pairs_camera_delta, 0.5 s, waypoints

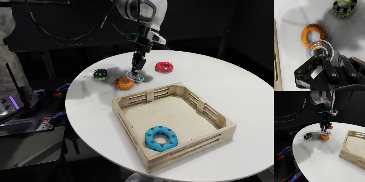R -16 -84 885, -34 89 29, -24 -38 89, 31. Camera 434, 1 -84 -54

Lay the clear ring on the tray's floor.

position x=+3 y=-9 z=-6 rotation rx=-0.5 ry=+0.4 rz=-0.5 grip=-31
